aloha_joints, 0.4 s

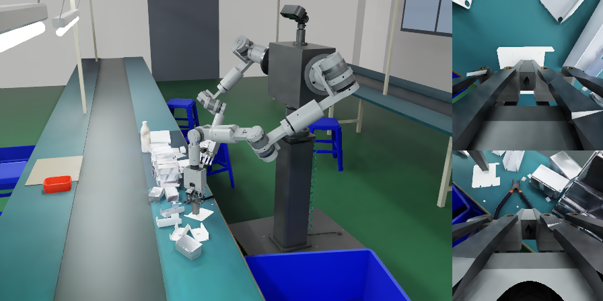R joints 127 -72 -133 -104 24 79 35, 400 -116 95, 47 33 -82, 57 -82 -1, 0. L joints 30 93 -24 -46 -55 77 -101, 491 130 23, 0 0 -100, 63 -78 0, 0. Camera 924 1745 915, -31 -89 -34, -94 33 0
[0.532, 1.631, -0.412, -0.803, -0.965, 1.348, -1.759, 0.00, 2.213, -1.257, -2.325, -1.816, 0.421, 1.385, 0.615, 0.00]

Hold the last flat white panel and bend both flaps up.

[0.536, 1.632, -0.406, -0.800, -0.960, 1.339, -1.758, 0.00, 2.213, -1.257, -2.325, -1.816, 0.421, 1.385, 0.615, 0.00]
